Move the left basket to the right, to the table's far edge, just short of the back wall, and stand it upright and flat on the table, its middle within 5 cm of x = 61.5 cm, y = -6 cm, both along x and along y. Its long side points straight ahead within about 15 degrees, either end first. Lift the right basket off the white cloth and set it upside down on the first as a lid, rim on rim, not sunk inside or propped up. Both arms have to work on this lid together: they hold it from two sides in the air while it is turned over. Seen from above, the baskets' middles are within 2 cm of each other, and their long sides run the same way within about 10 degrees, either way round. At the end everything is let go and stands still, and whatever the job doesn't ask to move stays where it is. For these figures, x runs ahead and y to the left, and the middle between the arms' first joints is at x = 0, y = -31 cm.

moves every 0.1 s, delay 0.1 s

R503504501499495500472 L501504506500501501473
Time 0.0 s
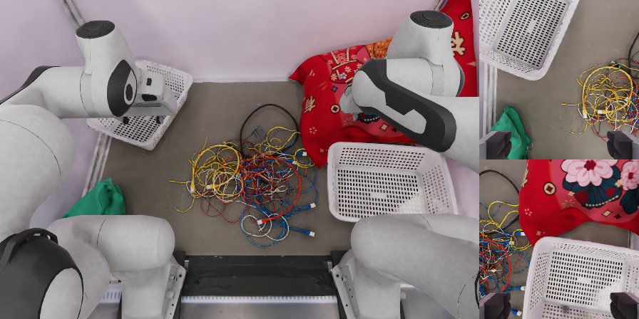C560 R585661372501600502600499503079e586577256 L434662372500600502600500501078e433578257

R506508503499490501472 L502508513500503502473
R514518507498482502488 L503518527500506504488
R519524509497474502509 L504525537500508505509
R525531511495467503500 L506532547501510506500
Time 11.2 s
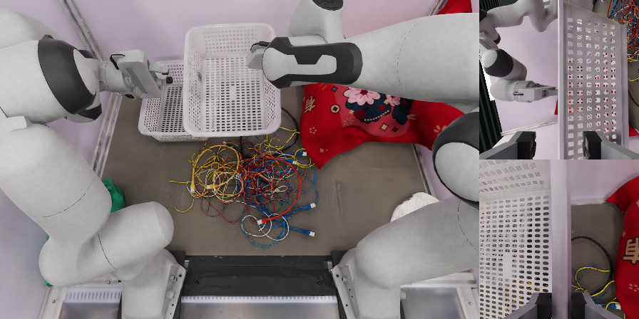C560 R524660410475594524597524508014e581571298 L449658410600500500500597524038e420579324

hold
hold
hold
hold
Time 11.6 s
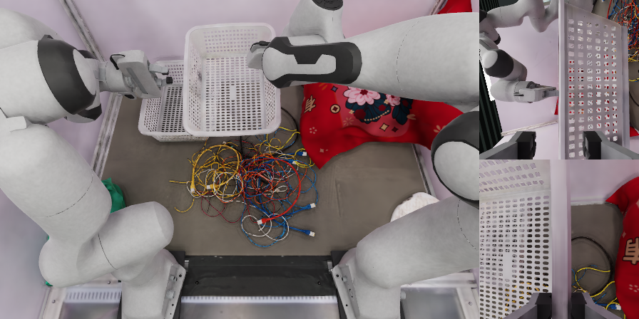C560 R524660411475594524597524508014e581571298 L449658410600500500500597524038e420579324

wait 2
L505501499500499500493
L509501499500499500493
L518502498
L523503497500499499505
L523503498
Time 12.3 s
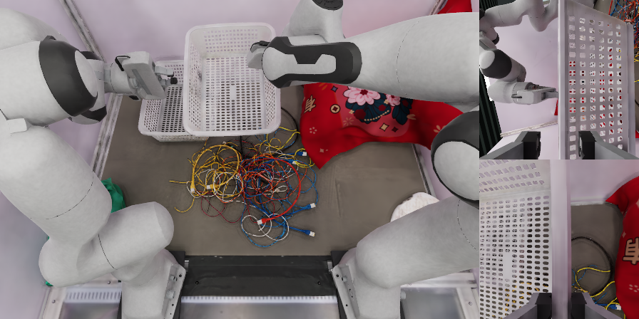C560 R524660411475594524597524508014e581571298 L454658409600500500500597524030e421578323

L518503499
L510500501
L506500501
L502500501500498500470
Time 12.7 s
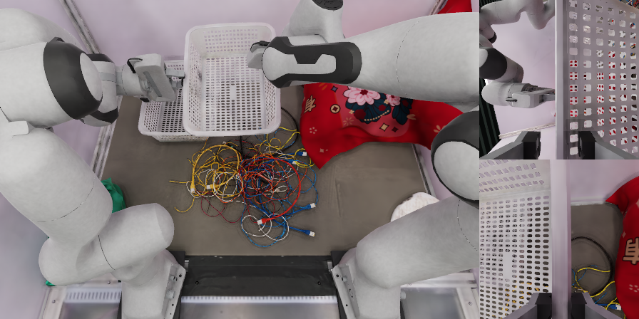C560 R524660411475594524597524508014e581571298 L460659408600499501500597524030e423578322

L501500501500499500470
L501500501500499500485
L501500501500500500494
L501500501500500500494
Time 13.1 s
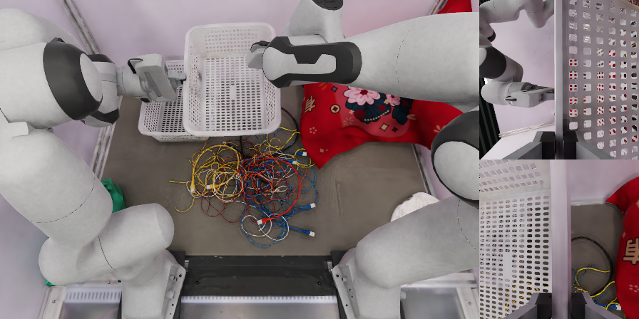C560 R524660411475594524597524508014e581571298 L460659408600499502500597524006e423578322

L501500501500500500494
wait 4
R499500500500500500514
R499500500500500500507
R499500500500500500506
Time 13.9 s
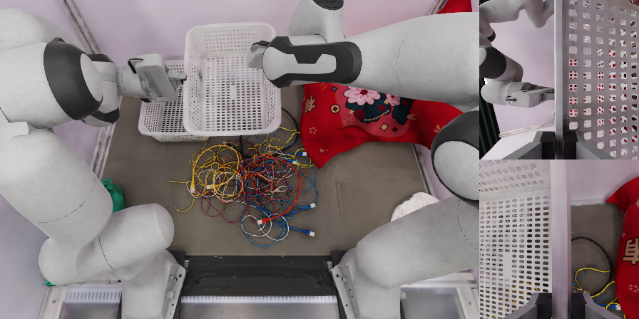C560 R524660411474594524597524508018e581571298 L461659408600500502500597524006e423578322

hold
hold
hold
hold
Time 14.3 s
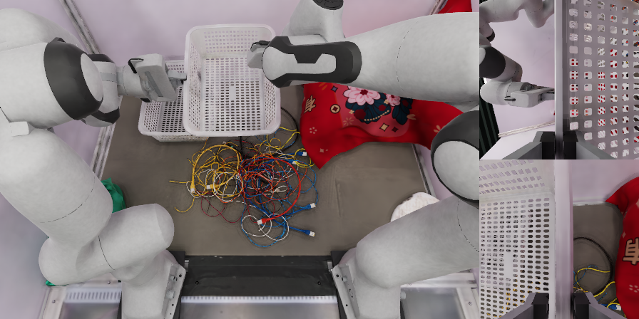C560 R524660411475594524597524508018e581571298 L460659408600500502500597524006e423578322

hold
R501497498499501501520
R502493498499501501520
R507487496497507506510
R511484495494513510500
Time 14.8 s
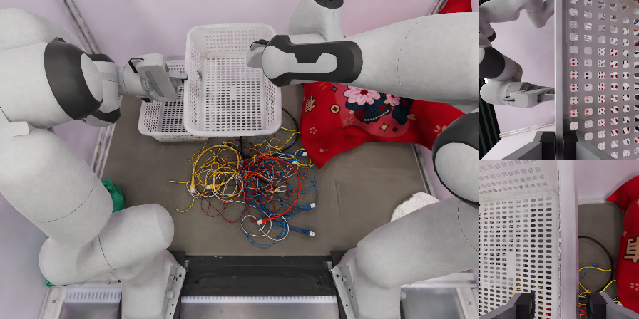C560 R523658410473593523596527505040e581571297 L461659408600499502500597524006e423578322

R514486494489521517500
R514488495486528522500
R513493496482531525500
R511497496479532526500
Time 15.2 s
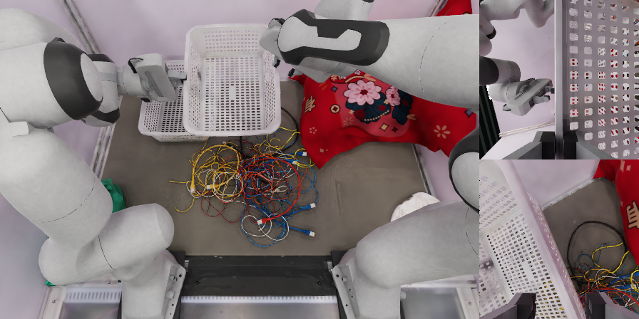C560 R528653408456588519580548465039e585570293 L461659408600499502500597524006e423578322

R507500499476530526500
R506502501475529525500
R505503502471527525500
R505503502470526524500
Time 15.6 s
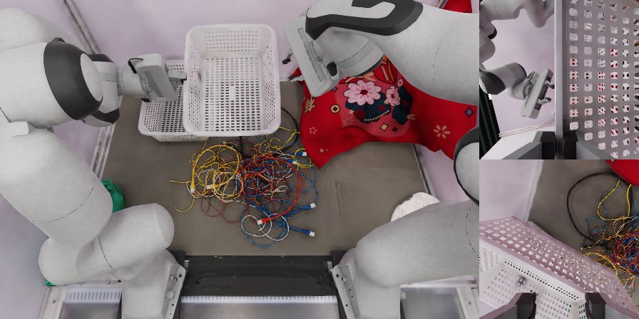C560 R531653407433573515533547418039e586570293 L460659408600499502500597524006e423578322

R506502502468523524500
R505502502466522523500
R504503503463518522500
R504504504462516522500
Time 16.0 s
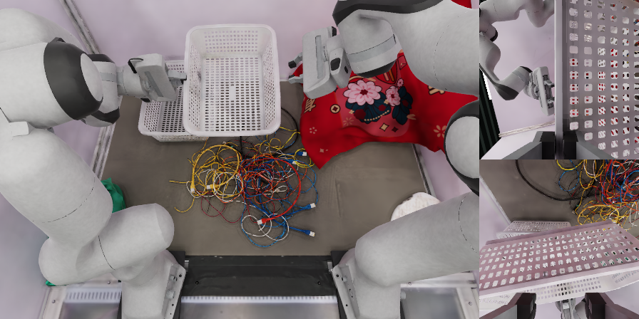C560 R532655408415552509490501401039e586571299 L461659408600499502500597524006e423578322

R503503504461513521500
R504504503460512520500
R503503503459508519500
R503503503459506520500
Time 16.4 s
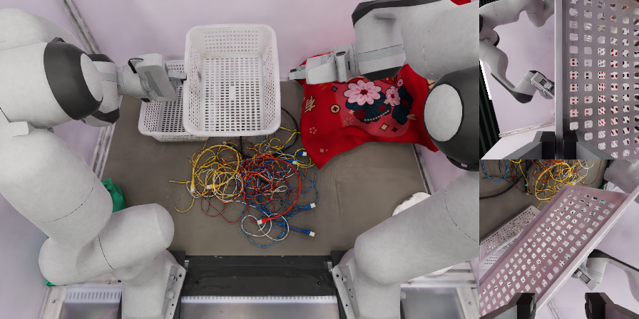C560 R533657408404527503480438424039e585573310 L461659408600499502500597524006e423578322

R503503503463503517500
R503502504468502514500
R502499503477500510500
R502498503486500507500
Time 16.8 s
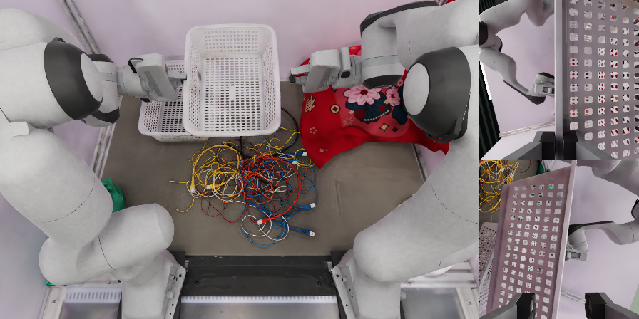C560 R533659409400505498496406467039e583576320 L461659408600499502500597524006e423578322

R503499502494501503500
R502498501
R502498500
R502498500
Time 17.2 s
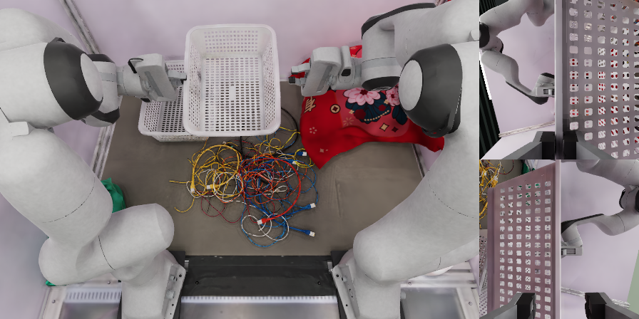C560 R533659409400501498500403476039e583577323 L461659408600499502500597524006e423578322

R502499500
R502499500
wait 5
R496500500500500500492
R492500501500499500492
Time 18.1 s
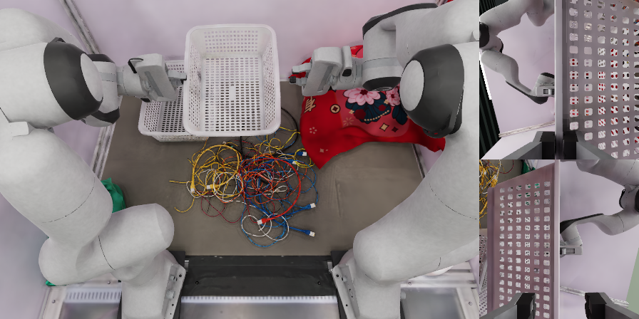C560 R534659409400500499500403476035e583577322 L461659408600499502500597524006e423578322

R484501501
R479503501499500500505
R479503501
R483502501
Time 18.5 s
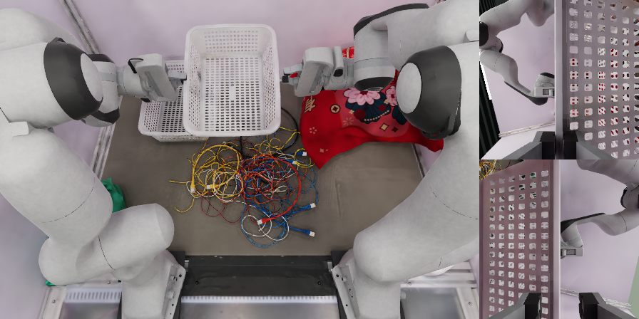C560 R527659409400500498500403476029e582577323 L461659408600499502500597524006e423578322

R491501501
R495501501
R498501501499499500471
R499501501499499500471
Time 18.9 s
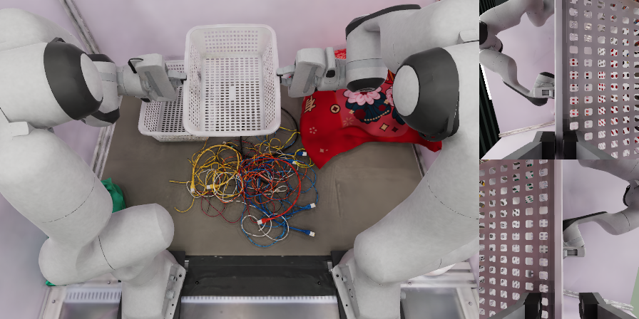C560 R523659409400500498500403477022e581578323 L461659408600499502500597524006e423578322

R499500501500499500485
R500500500500500500494
R500500500500500500494
R500501500500500500494
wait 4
R499500501505500500494 L500500501505500500494
R499500503509500500494 L500500502509500500494
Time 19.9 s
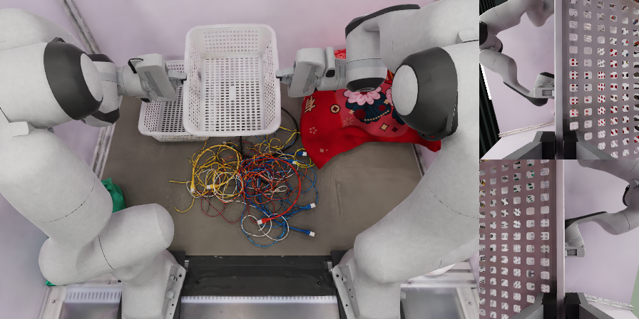C560 R523660409400500498501403475006e581578323 L460659408600500502500597525006e423578322

R498501505518500500494 L499501505518500500494
R498501507526500501494 L498502508527500500494
R497502510535500501494 L498503511535500500494
R497502511541500501494 L497502512541500501494
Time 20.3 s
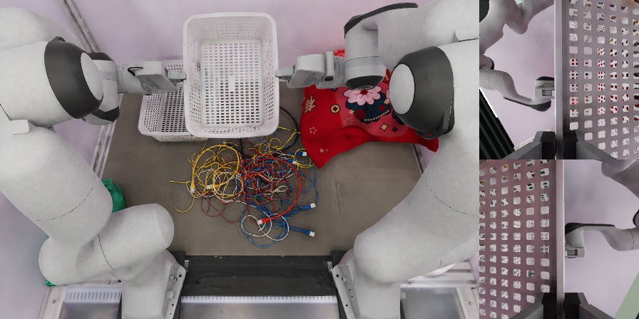C560 R523660411400500498501417445006e580579325 L460659410600500502499583556006e423578323

R496502511542501501494 L497502513542500501494
R496502510542501501494 L497502513542501500494
R497502511542501501494 L497503513542501500494
R496502511542500501494 L497503513542501500494
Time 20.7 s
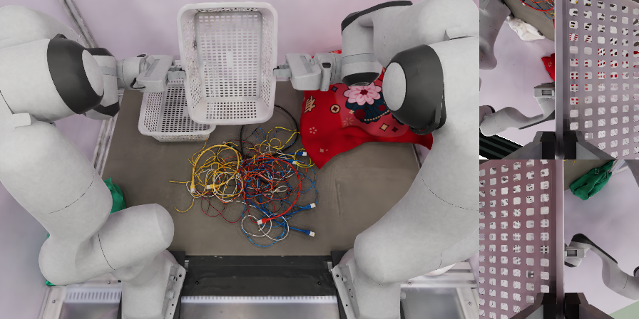C560 R521660416400500499501467405006e579580328 L459660415600500501499532595006e422580327

R496502511542500501494 L497503512542500500494
R496502510542500501494 L497503512542500500494
R497501510542500501494 L497503512542500500494
R496501511542500501494 L497503513542500500494
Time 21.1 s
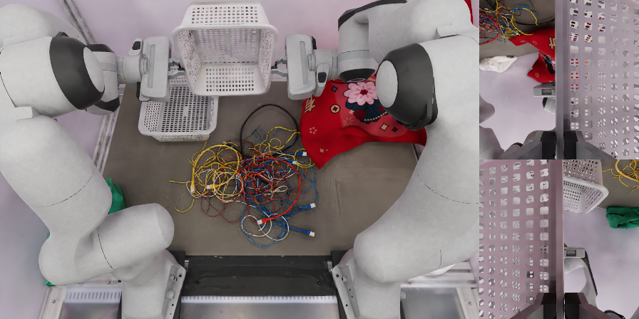C560 R520661421400500499501532405006e578582331 L458660420600500501499468595006e420583331

R496501511542500501494 L497503513543500500494
R496501510542500501494 L497503513542500500494
R496501509542500501494 L497503513542500500494
R496501510542500501494 L497503514542500500494
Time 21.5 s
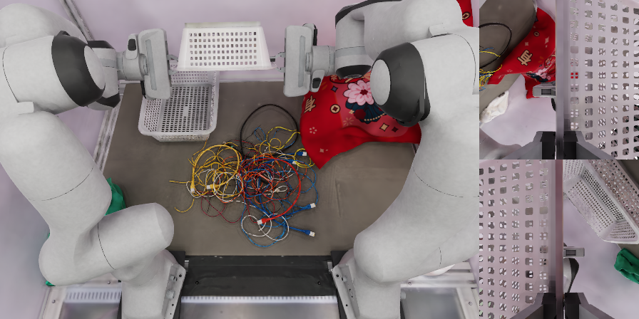C560 R519662426400500499501583445006e577584334 L456661425600500500500416555006e419585334

R496501508536500500494 L497503512536500499494
R497501507529500500494 L497503511530500499494
R497500504520500501494 L498501507520500500494
R498501502512500501494 L499501506512500500494
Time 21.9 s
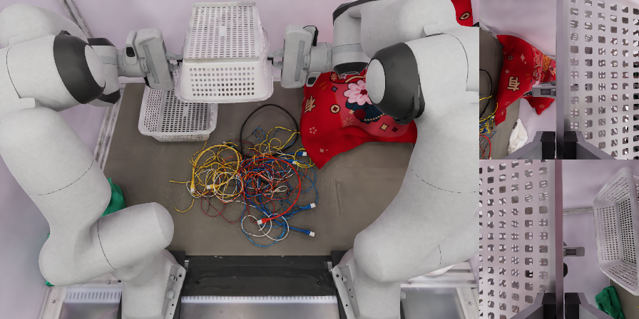C560 R518662430400501500501600492006e577586337 L455662429600499500499400507006e417587337

R499501500506500501494 L500500503506500500494
L500501502
hold
hold
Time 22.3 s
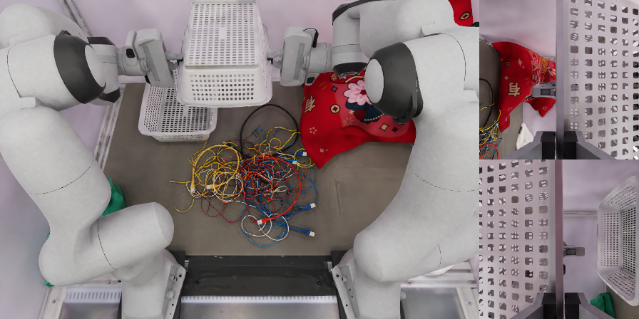C560 R518663430400500500500600500006e577587337 L455662429600500499500400499006e417588337

hold
hold
hold
hold
hold
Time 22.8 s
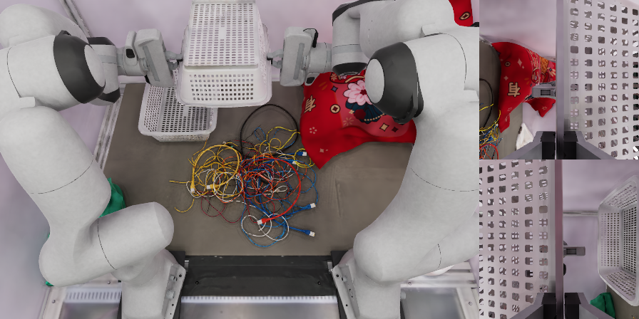C560 R518662430400500500500600500006e577587337 L455662430600499499499400499006e417588338

hold
L500500501500500500514
L500500501500500500513
L500500500500500500513
R502499502
R502498502 L499501499
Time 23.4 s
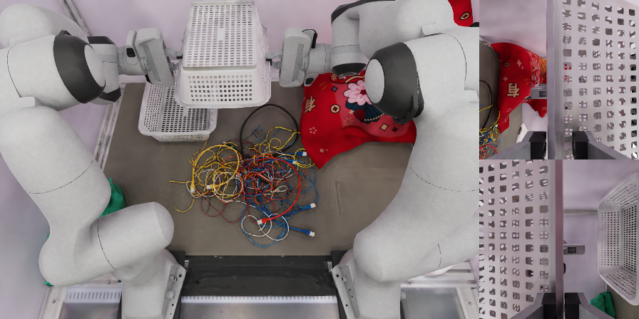C560 R517663429400500500500600500006e577586337 L455662430600499499499400499021e417588338

R501499501
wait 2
L494500499
L489500499
L481493495500500500540
